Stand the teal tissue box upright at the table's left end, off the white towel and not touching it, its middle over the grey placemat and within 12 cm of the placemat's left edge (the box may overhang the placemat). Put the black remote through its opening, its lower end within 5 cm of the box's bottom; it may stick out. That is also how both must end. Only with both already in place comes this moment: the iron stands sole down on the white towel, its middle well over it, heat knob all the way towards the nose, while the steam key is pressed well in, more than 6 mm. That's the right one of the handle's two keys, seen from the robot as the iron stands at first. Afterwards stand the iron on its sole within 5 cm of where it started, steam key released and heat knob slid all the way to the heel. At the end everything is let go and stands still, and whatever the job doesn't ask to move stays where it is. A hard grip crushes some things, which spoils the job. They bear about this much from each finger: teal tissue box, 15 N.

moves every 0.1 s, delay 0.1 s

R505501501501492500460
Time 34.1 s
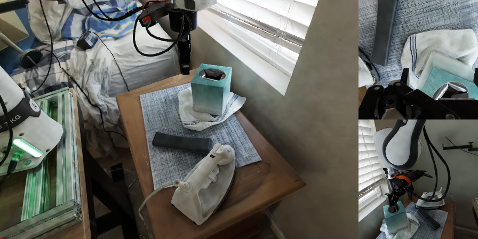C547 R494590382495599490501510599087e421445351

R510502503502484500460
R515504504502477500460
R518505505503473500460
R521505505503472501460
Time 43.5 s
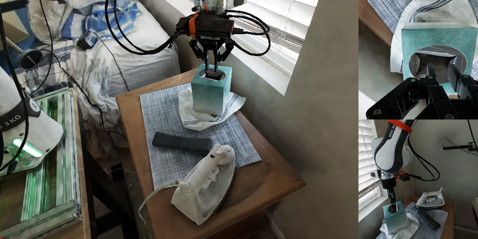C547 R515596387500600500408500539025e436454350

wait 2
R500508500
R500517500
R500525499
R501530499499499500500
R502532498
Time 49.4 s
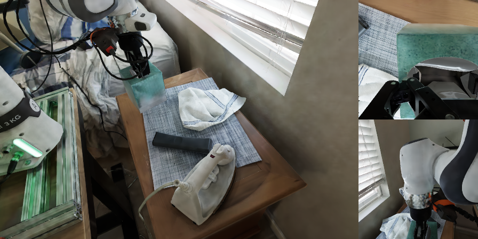C547 R455603394498600499445500583062e412442353

R494495502
R497494501
R499494501
R500494501
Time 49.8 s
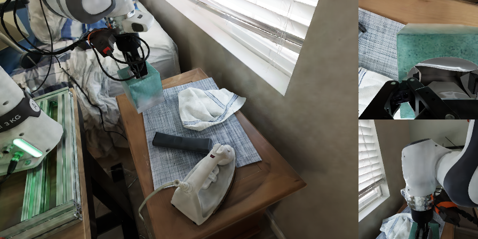C547 R453603394498600499445500584062e412442353

R499494501
R499496501
R499497500
hold
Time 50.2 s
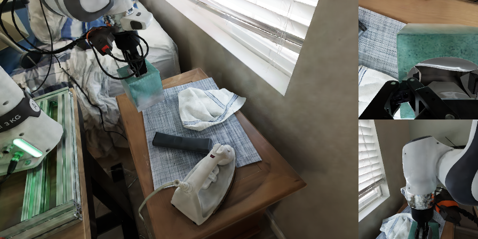C547 R453601395500600499445500584062e410441352

hold
hold
hold
hold
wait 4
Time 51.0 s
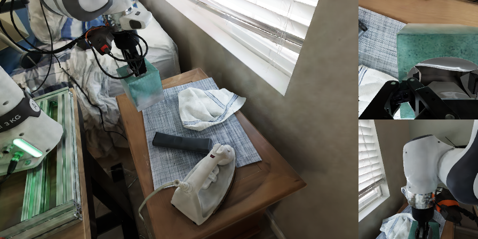C547 R453601394500600499446500584062e410441352

hold
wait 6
R501512500
R501520500
R502522501
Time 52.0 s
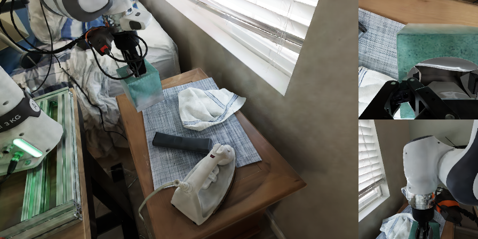C547 R452602394499600499446500584062e411442352

R504524502
R505522503
R505520504
R505517504
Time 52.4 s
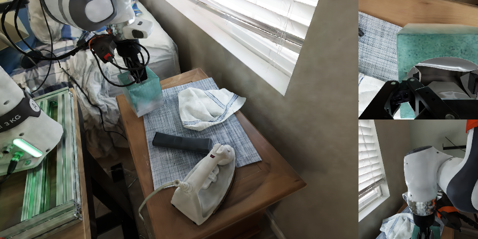C547 R452608393498600498445500584062e416444356

R505514504
R504512503
R503511502
R503511501
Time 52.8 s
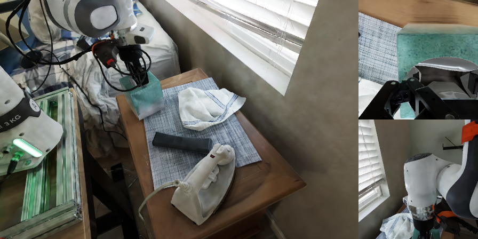C547 R452612394498600498445500584062e420447359

R503509502
R503506502
R504503503
R504501503
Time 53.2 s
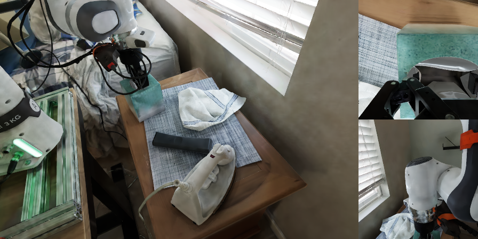C547 R451614393497600498445500584062e421448361

R504501503
R504501502
R503501501
hold
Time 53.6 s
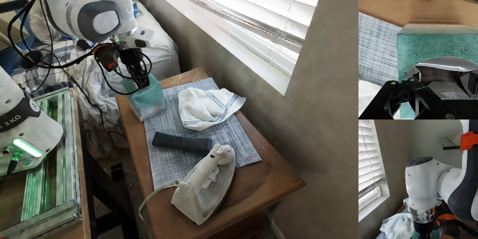C547 R452614394499600499445500584062e421449361

hold
hold
hold
hold
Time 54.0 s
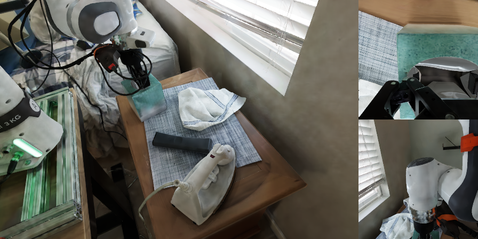C547 R453614394499600499446500584062e422449362

R500500500500500500474
R500500500500500500474
R500500500500500500477
R500500500500500500486
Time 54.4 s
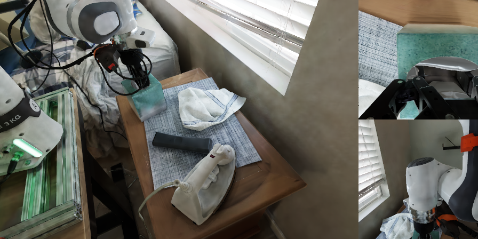C547 R453614394499600499446500584045e422449362

hold
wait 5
R500481500
R500463500
R503452489501505500500
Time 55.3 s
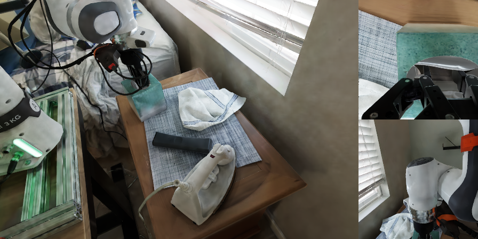C547 R453613395499600500446500584036e421448361

R506446475501511499500
R507457456501516498500
R506471445502520498500
R504484440502522498500
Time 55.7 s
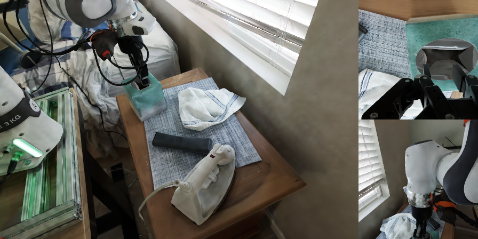C547 R457602391501600502457499590036e413442352

R504492440502522498500
R503495456502516498500
R505499458502516497540
R506501458502517497540
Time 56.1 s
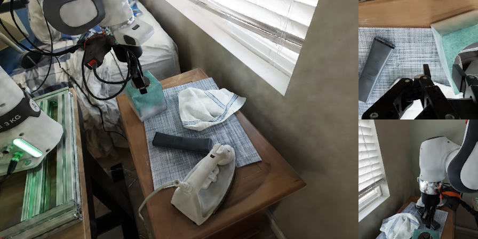C547 R459601377503600503477498597037e409440346

R506502462502515497538
R506507458501517497528
R507511457501518497520
R506513460501516497511
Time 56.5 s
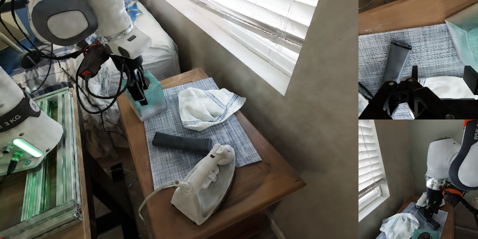C547 R461602366508600504493496600069e411440344

R505523462500517498500
R504531467499518498500
R503534473498517499500
R501537481497515499500
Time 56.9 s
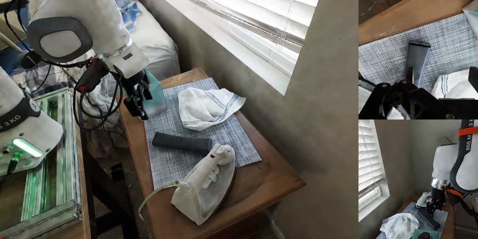C547 R464606356512599503509496599076e419443344

R501535489497512500500
R502532494497509500500
R502527497497507500500
R502522497497506500500
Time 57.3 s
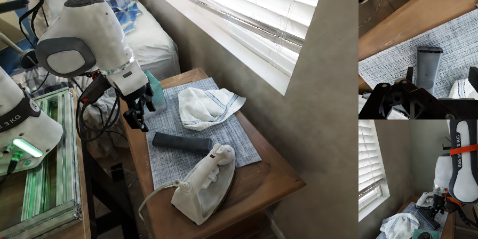C547 R463615353512599500520497598076e431450349

R501518497498505500500
R501515497498504500500
R501513496498504500500
R501512496498504500500
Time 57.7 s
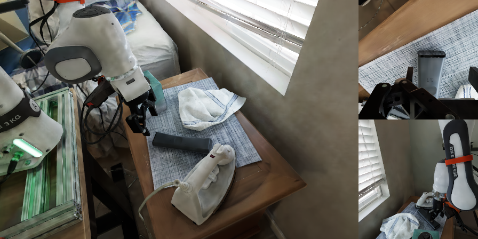C547 R464620353512599498524499597076e437455353

R500512497498504499500
R500509497498503499500
R499506497
R499504497
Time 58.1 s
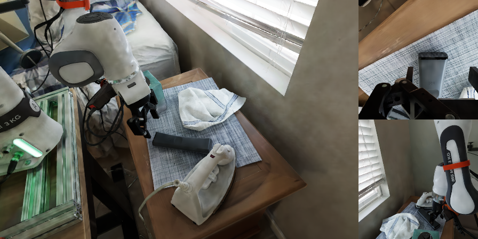C547 R464623353513599497526500597076e440458354

R500501497
R500500497
R500500497
R499500498
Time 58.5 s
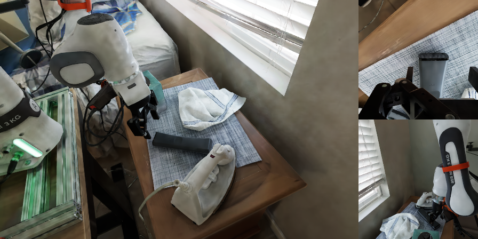C547 R464623353513599496527500596076e441459355

hold
hold
hold
hold
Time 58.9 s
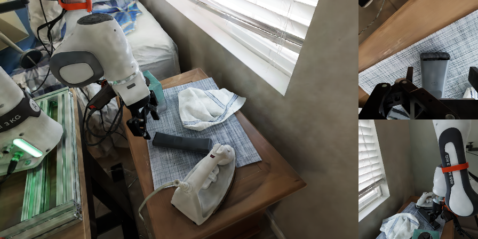C547 R464623352513599496528501596076e440459356

hold
hold
hold
hold
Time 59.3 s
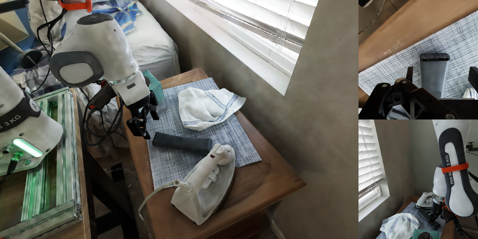C547 R464624353513599496528501596076e440459356

hold
R504509497502499504500
R508518496503498508500
R509531496503498508500
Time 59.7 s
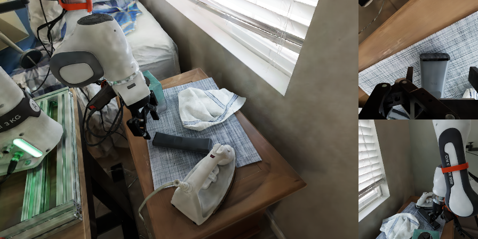C547 R464624353512599496527501596076e441460355

R509540496502499507500
R510539497501499505500
R510536499501499504500
R509525501
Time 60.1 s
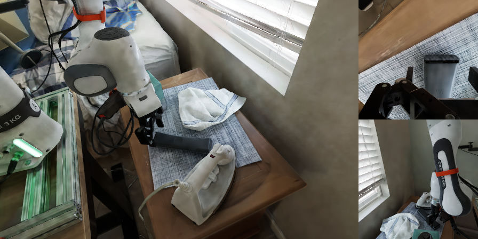C547 R467632350507600497526501596076e448466352

R507515502
R505507502
R503503502
R502501502
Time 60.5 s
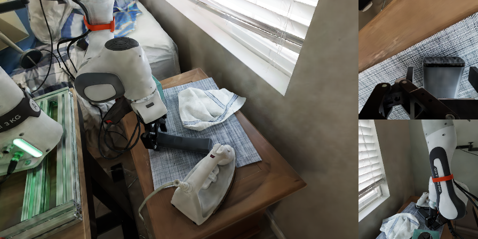C547 R468637350506600497526501596076e452471352

hold
R500501500501500500460
R500501500500501500460
R500501500500501500460
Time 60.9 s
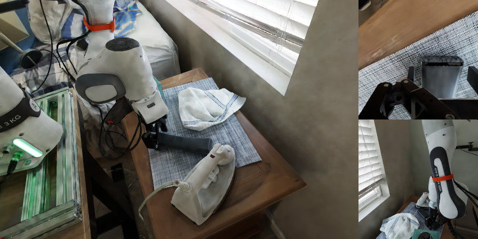C547 R469637351506600498525500597069e453471352

R500500501500501500460
R500500501500501500460
R500500500500501500460
R500500500500501500460
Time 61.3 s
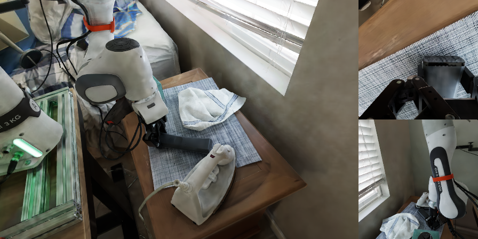C547 R469637351506600498525500597052e453471351

R500500500500501500460
hold
hold
hold
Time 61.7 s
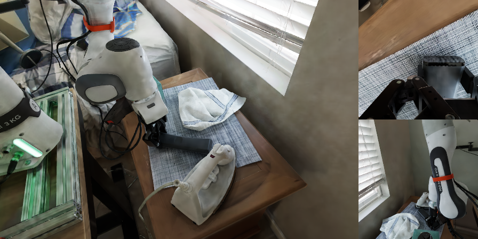C547 R469637351506600498526500597052e453471351

hold
R499481500500498503490
R499462500501497505490
R497443502501494509490
R496426504502492511490
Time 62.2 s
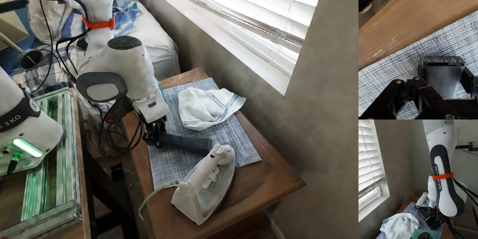C547 R469635351503600499525501597052e450467350

R489415508502489515490
R488430505502491511490
R483430508503489513490
R478433512503487516490
